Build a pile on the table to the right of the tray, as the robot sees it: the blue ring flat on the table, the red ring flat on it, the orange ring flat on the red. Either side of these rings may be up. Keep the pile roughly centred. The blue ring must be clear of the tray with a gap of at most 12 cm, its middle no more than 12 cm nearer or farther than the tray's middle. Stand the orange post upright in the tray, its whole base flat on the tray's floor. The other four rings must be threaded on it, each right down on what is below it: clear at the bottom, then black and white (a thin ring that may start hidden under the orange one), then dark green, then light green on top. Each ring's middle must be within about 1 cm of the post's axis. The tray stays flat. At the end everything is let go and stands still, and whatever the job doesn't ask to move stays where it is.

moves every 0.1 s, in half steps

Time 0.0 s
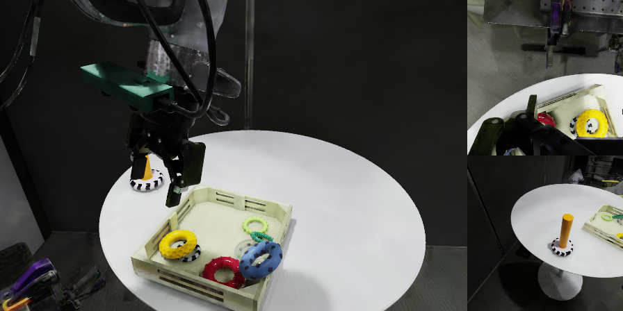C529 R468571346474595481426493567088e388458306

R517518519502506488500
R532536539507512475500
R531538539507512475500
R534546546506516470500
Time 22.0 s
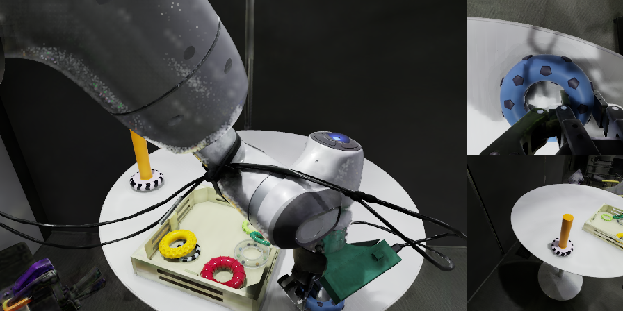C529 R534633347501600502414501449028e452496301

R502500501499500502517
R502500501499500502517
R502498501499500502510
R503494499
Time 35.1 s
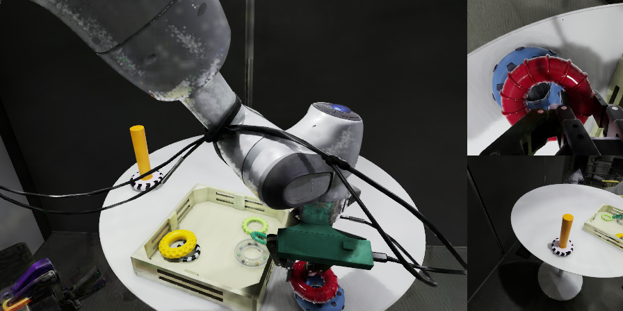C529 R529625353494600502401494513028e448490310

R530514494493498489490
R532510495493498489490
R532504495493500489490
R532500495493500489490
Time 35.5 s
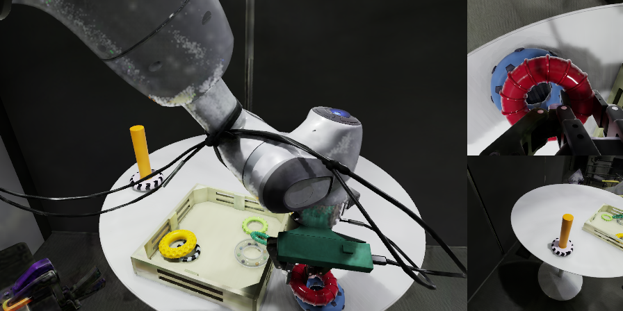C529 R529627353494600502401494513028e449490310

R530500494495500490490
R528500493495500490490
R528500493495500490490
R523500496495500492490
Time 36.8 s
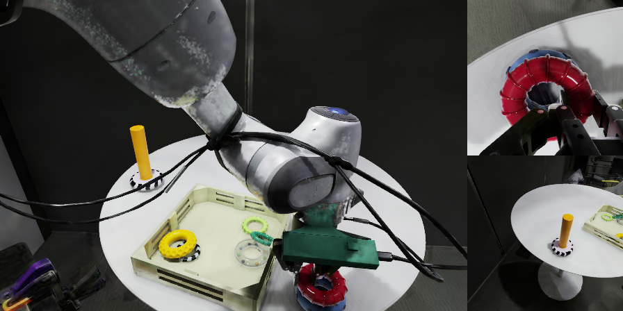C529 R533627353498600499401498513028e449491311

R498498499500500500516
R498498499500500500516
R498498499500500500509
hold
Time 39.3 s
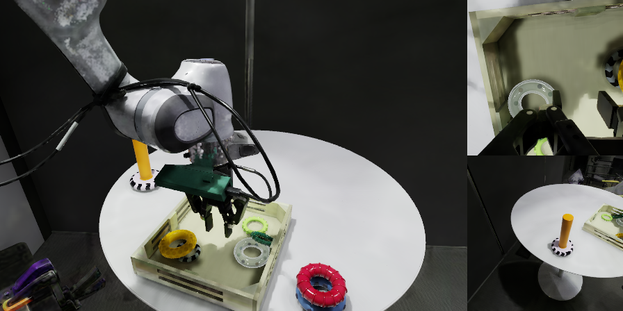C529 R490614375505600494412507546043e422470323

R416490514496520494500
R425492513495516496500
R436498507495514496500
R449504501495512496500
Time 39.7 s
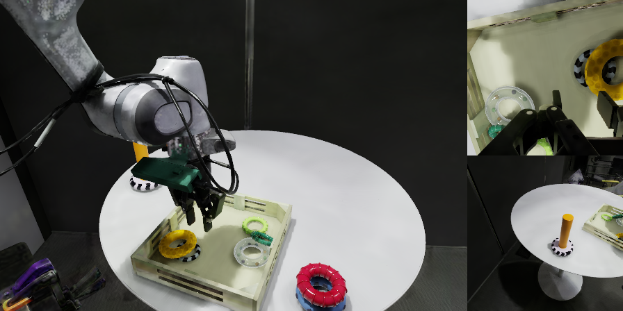C529 R480614379506599492416509553043e417468325

R458510498495512496500
R465512496497510497500
R472510496497508497500
R475508497499508497500
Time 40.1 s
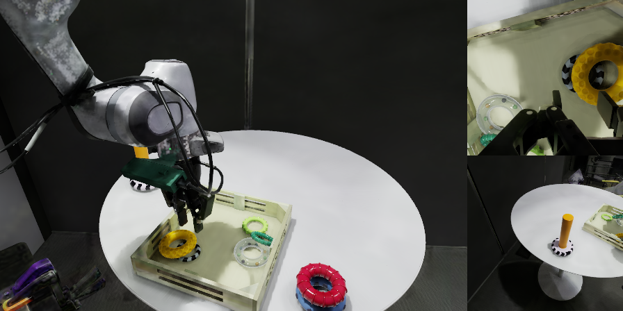C529 R475616380507599490419511557043e416468327

R478508496499506497500
R477508498499506497500
R478510496
R480508497
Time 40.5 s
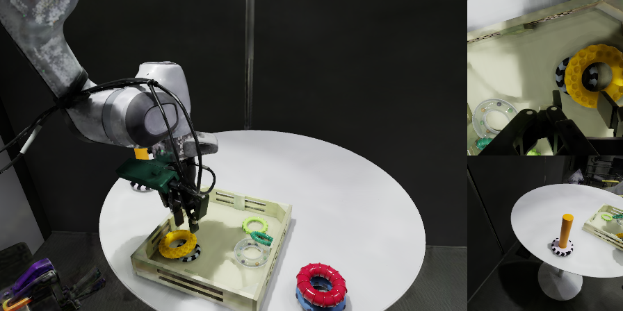C529 R473617381508599489420512559043e416468327

R485506495
R489504494
R492504493
R495502492
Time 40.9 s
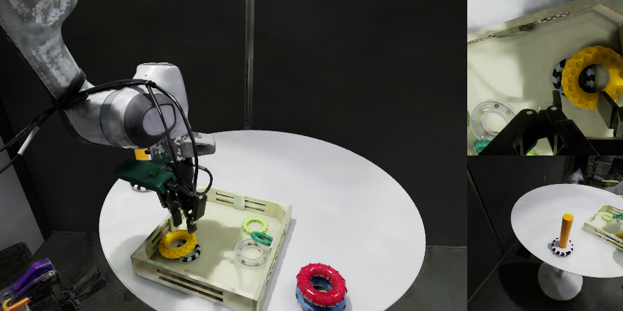C529 R472618381508599489421513560043e416468328

R494502494
R496500494
hold
hold
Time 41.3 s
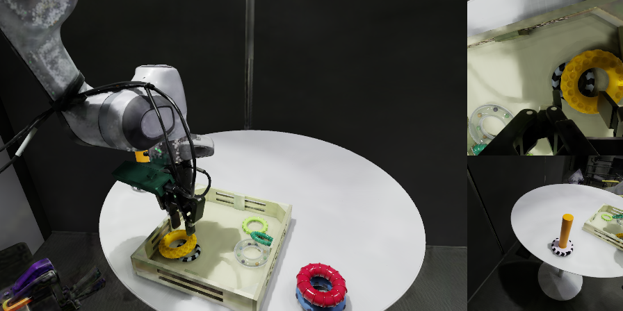C529 R471618381508599489421513560043e416468328

R500496500
R500496500
R500496500
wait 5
R499514496502502494500
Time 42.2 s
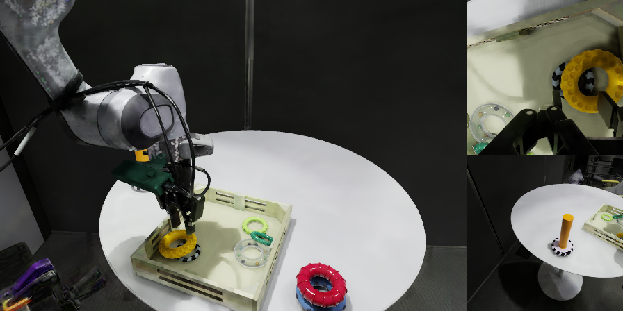C529 R471618380508599489421513560043e415467328

R498526493506500489500
R498540493506500489500
R498550493506500496500
R500544500
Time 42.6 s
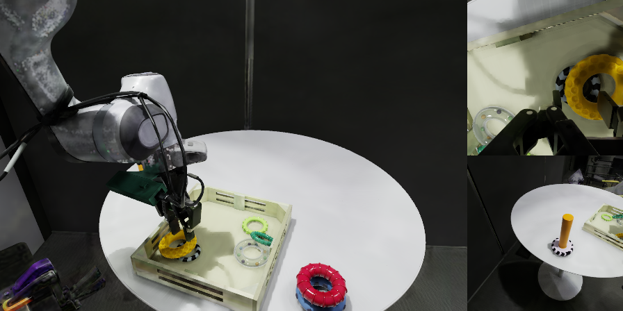C529 R471621378514599491421516560043e416468328

R505544504
R508540507
R510540508
R511538510
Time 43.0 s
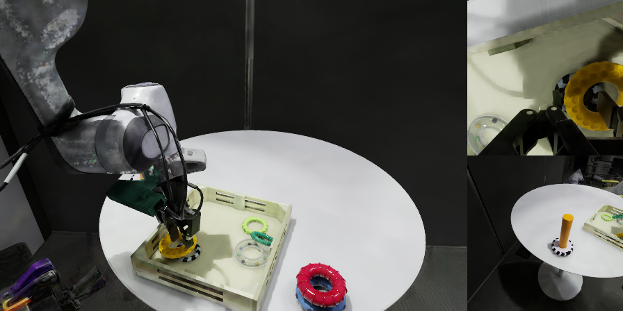C529 R470625377513599492421516560043e419470330

R513536511
R515536512
R515530512
R515528512
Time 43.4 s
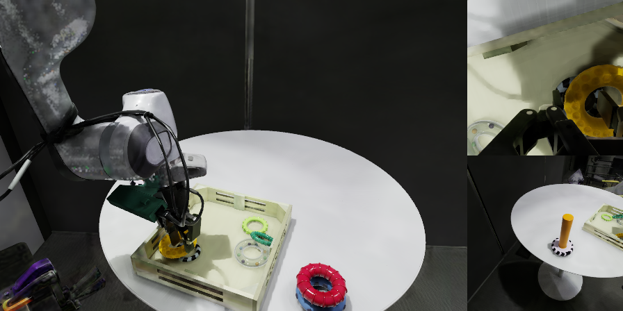C529 R470628377513599492421515560043e421471331

R515526512
R515522512
R513520511
R513518511
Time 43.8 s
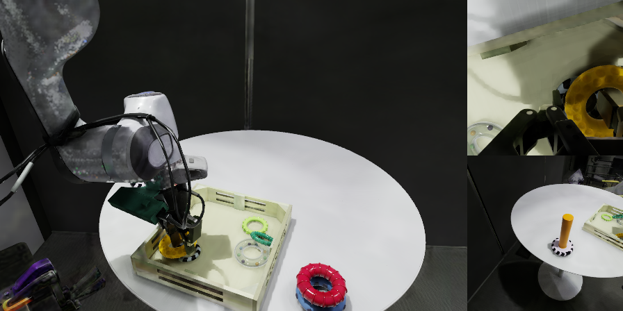C529 R471629377513599492421515560043e422472332

R513518511
R513516511
R513516511
R509516510500500500460
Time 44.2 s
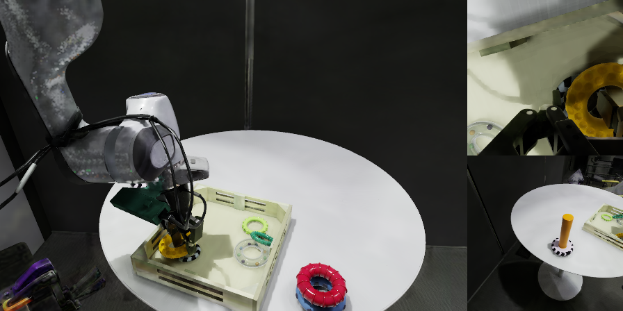C529 R472630378513599492421515560042e423473332

R506512506500500500460
R502508505500500500460
R501502503500500500469
R500498500500500500479
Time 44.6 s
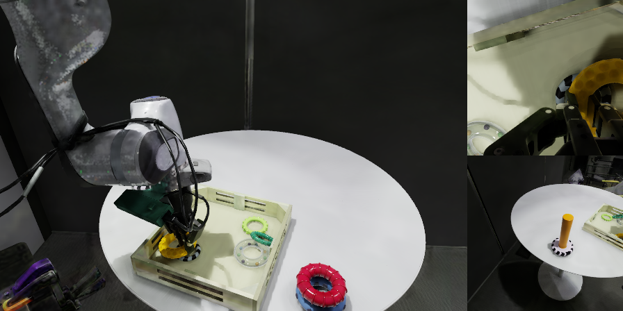C529 R472632379513599492421515560015e424474333

R499496497500500500484
R497496497500500500484
R497496497500500500484
R497496497
R497496497
R497496497
R497496497
R497496497
R497496497
R497496497
R497496497
R497498497
hold
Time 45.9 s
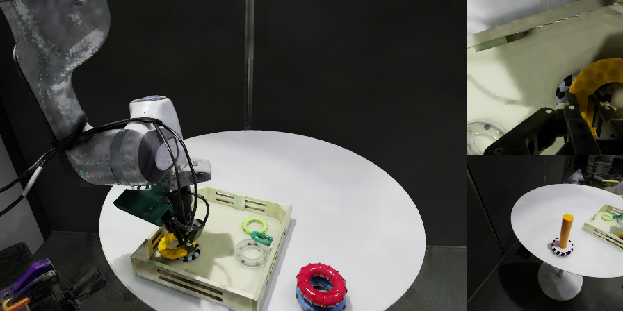C529 R472632379513599492421515560015e424474333

hold
hold
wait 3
R516458502
R532414501
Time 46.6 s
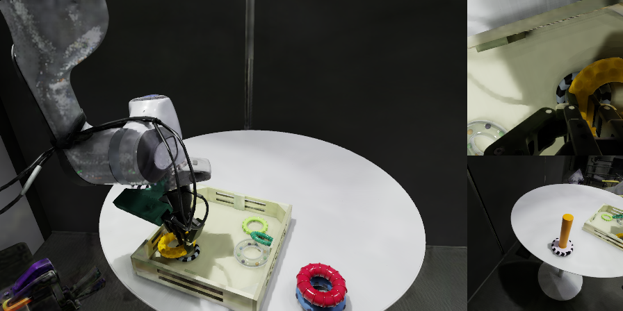C529 R473630379513599493422515561015e423473332

R565394490501486504490
R590386475498468506490
R598414463498462506490
R598448463497462508490
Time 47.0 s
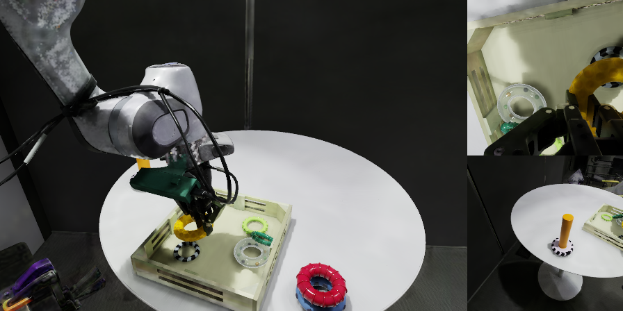C529 R486615376514599495415514551015e418468324

R591474467498464510490
R563494485498472510490
R567500490500472513490
R573504492500470513490
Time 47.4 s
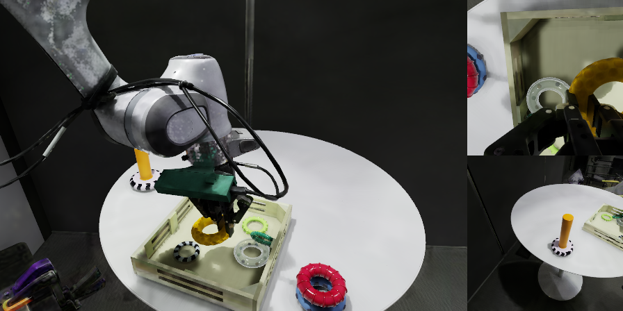C529 R496611370514599496408514538015e420468321

R587504489502468513490
R572508494502476513490
R577510494502474513490
R579510495502472513490
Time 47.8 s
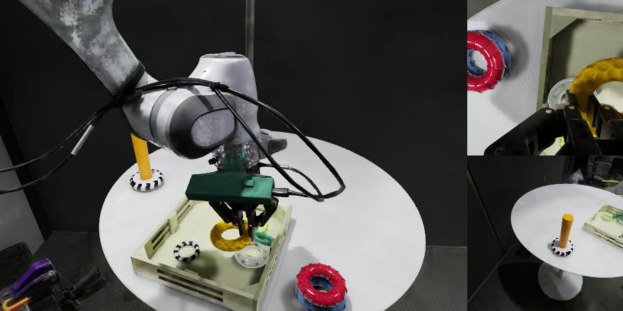C529 R507610366512599497404512525015e425470319

R590506492503468514490
R573508497503474514490
R579508495503474514490
R580510495503472514490
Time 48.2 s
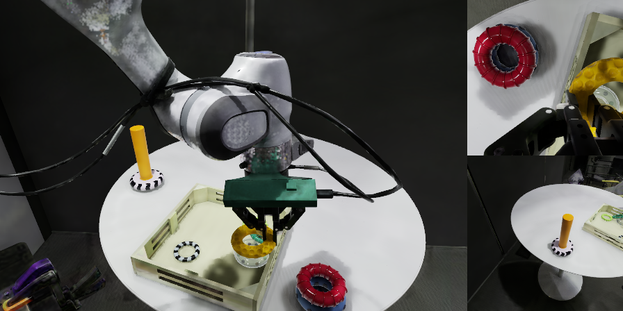C529 R518609362509600497401510512015e431474316

R590508492503468514490
R575510499504474512490
R580512497506474513490
R582512496505472515490
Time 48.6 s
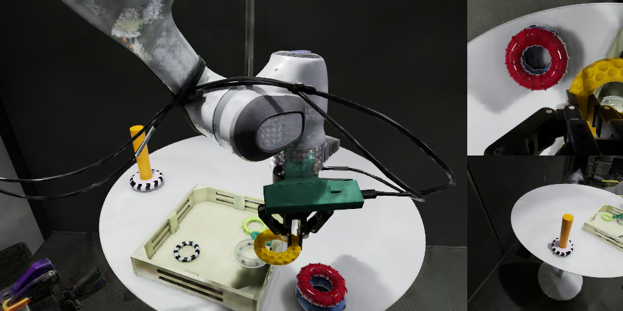C529 R529608358507600497400507499015e436478314

R592512493505470515490
R577512498506476513490
R577526498506474513490
R573534499505472515490
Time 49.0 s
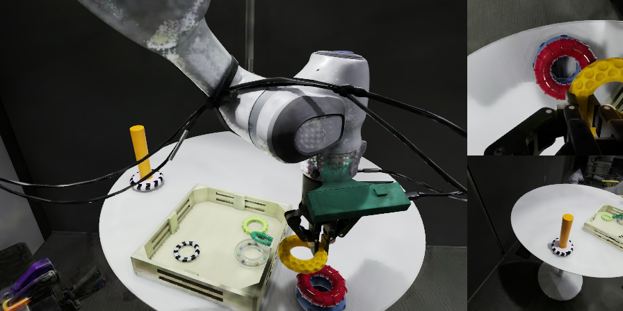C529 R540608354505600497401504487015e443484312

R570538500505472515490
R566538500504474512490
R549544505505482510490
R531548507504488508490
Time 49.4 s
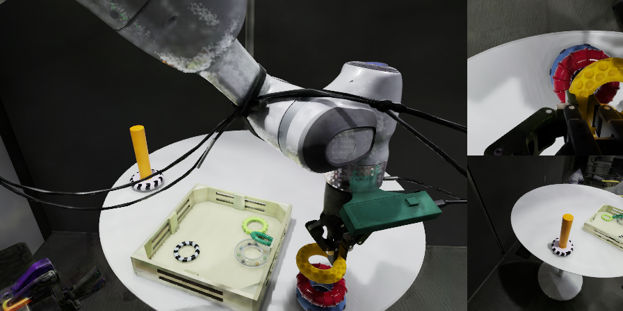C529 R547612353502600498403501477015e449491312

R518546509504494508490
R512542509502494507490
R512536507502496505490
R512534507501496504490
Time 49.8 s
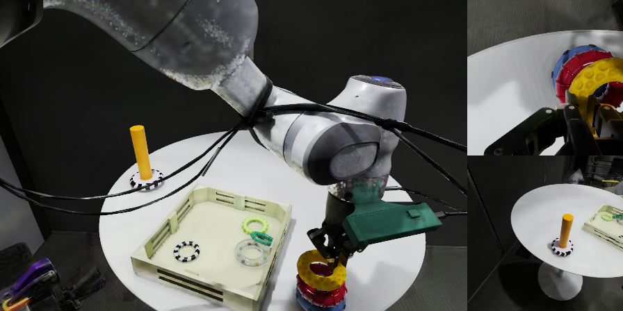C529 R548616353500600499403500476015e451494312

R512532507
R512534507
R512530507
R512524507
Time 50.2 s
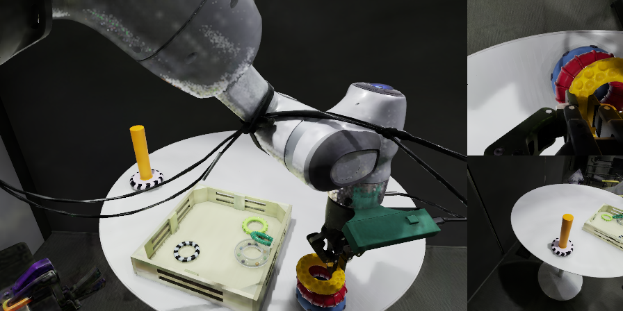C529 R547618353499600499403499476015e452495312

R512520507
R512516507
R512516507
R512516507
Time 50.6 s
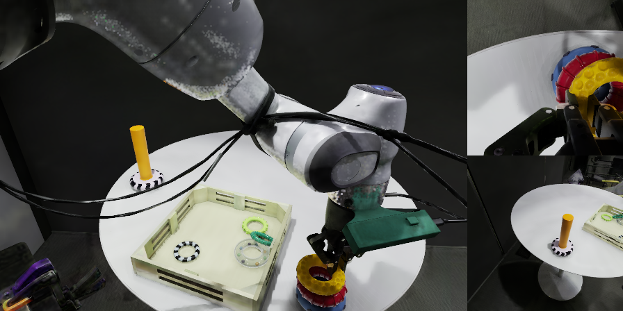C529 R548619353499600499403499476015e452496312

R512514507
R509512505
R504506501
hold
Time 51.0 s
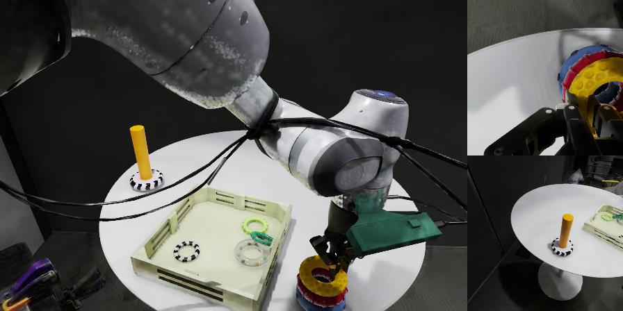C529 R549621354499600500403499474015e454498312

R497498497
R497498497
R497498497
R496498499
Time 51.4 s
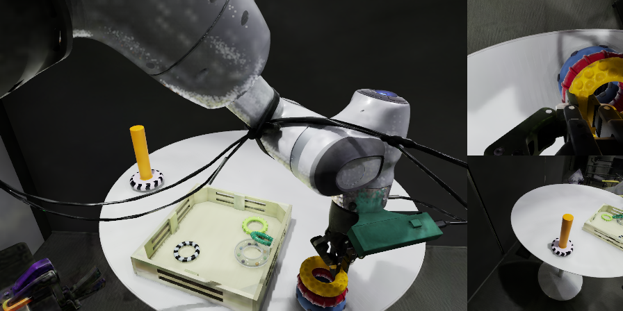C529 R549621354499600499403499474015e454499312

hold
hold
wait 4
R498498499500500500526
R498498499500500500526
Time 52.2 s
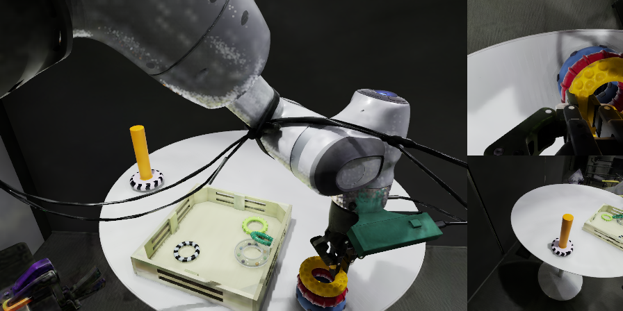C529 R549621354499600499403499474020e454499312

R498498499500500500525
R498496499500500500516
R498496499500500500507
R498496499
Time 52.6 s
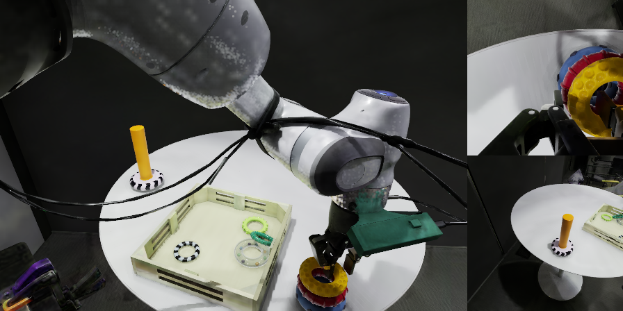C529 R549621354499600499403499474041e454498312

R498452499
R498408499
R474412518502490501486
R449432541502482501486
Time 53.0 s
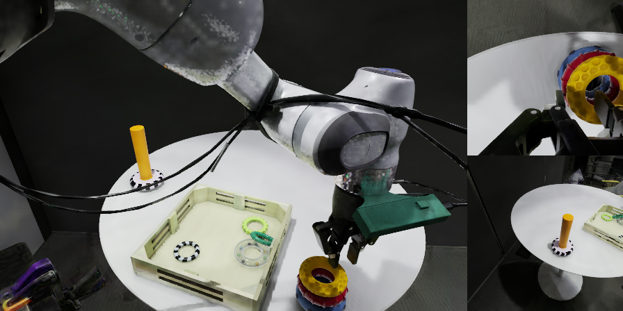C529 R550612354500600497404499472032e451494313

R430468553506478502489
R411494557505476504500
R409504556506474502500
R419502554504476499500
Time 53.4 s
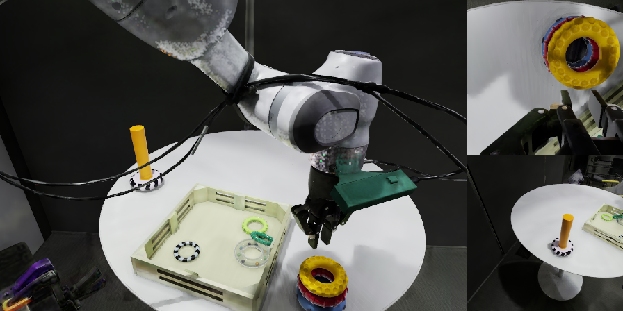C529 R539609363498600497408497460026e447489314

R419500554505474498500
R420496556505472498500
R424496551506474496500
R423498553504472495500
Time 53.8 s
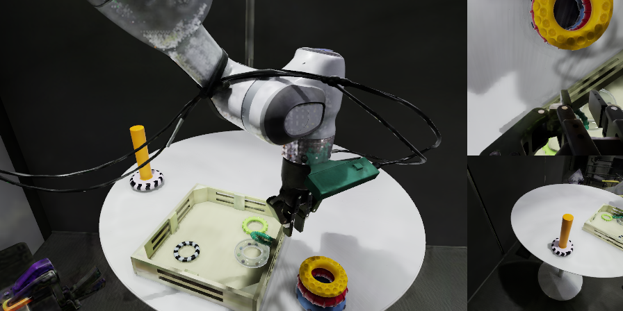C529 R528609371497600498415497448026e443485316

R427500550504474495500
R432500546504476495500
R450500533504480495500
R463506525502482494500
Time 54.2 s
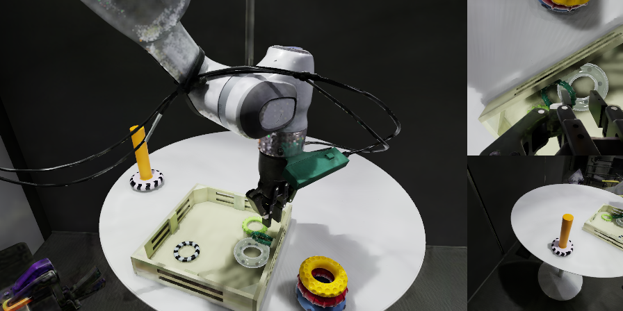C529 R519610378497600498421497439026e440482318

R472512519502484494500
R476516519504486495500
R481516518504488495500
R483514517504490495500
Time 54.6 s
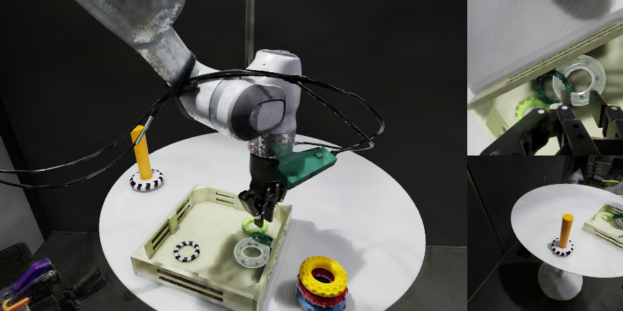C529 R515612380498600497425496434026e439481319

R488512517506490496500
R487512519506490496500
R489512519506490496500
R489512517506492496500
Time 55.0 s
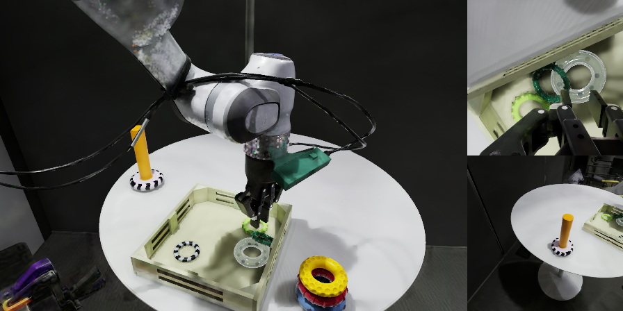C529 R513613381498600497428497431026e439481319

R492510516506494496500
R497508514506496496500
R500506513506498496500
R500504511505498498500
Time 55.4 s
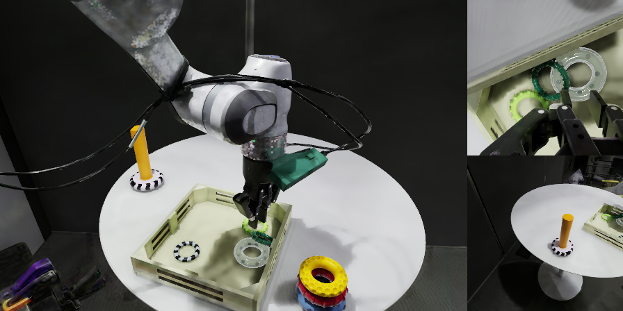C529 R512614382498600497429497430026e439481320

R500504511505498498500
R500504511
R501504509
R500504506
hold
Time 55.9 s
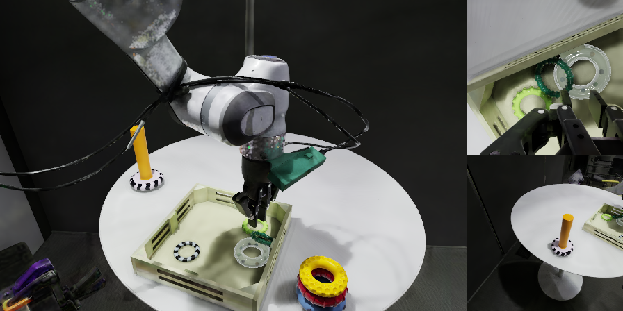C529 R512614383499600499430499429026e439481320

hold
hold
hold
hold
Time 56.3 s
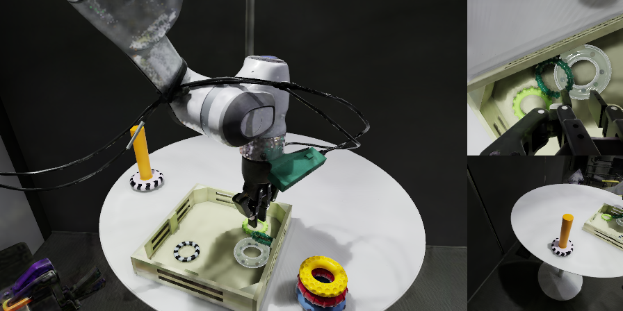C529 R512614383499600499429499429026e439482319

hold
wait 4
R504520499
R506538500
R506550500
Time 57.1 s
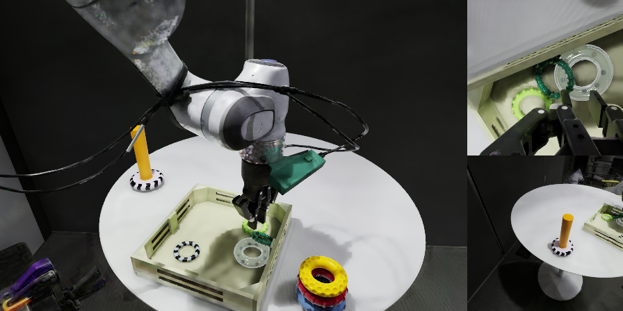C529 R512617383499600500430499428026e441483319

R506546500
R508542501
R509534503
R511528504
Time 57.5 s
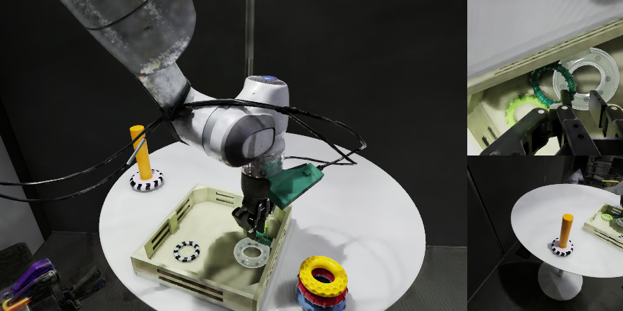C529 R511623382498600501431499428026e444486319

R511524506497504497500
R511522506497504497500
R511522506497506497500
R511516504497506497500
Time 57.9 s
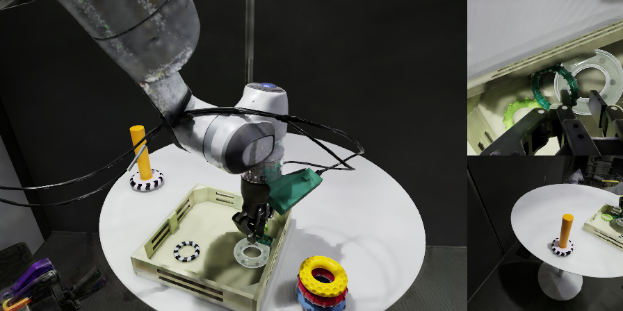C529 R511626383499600501431500427026e445487320

R511514504497506497500
R509512503496506499500
R509510503496506499500
R509508503496506499500
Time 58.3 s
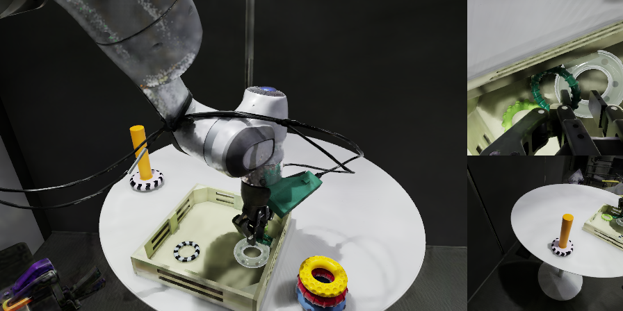C529 R511628383498600501431500427026e446488320

R510506502497506497500
R510504502495506496500
R510504502495506496500
R508502503496504499500
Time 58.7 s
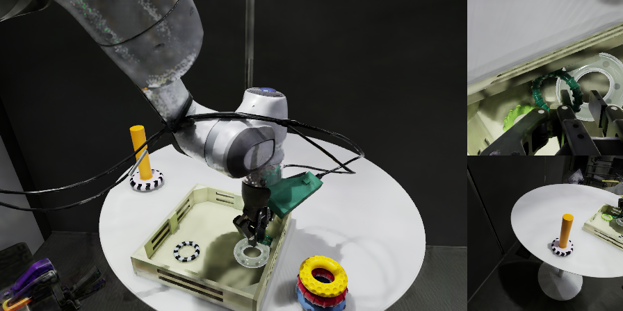C529 R512628383500600500430500429026e446489321

R505502504498502499473
R502500501498502499473
R501500496499502502477
R499500496499500502486
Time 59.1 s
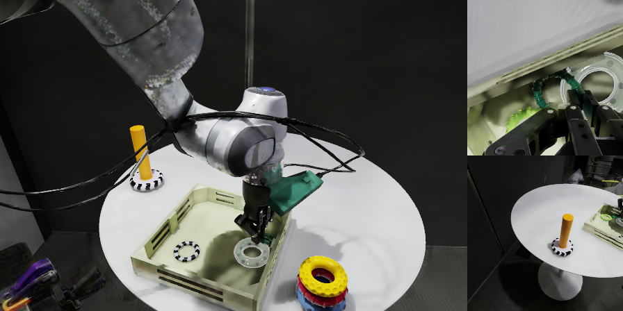C529 R513628383500600500429500429013e446489322

R499500496499500502487
R497500497499500502487
R497500497
R497500497
R497500497
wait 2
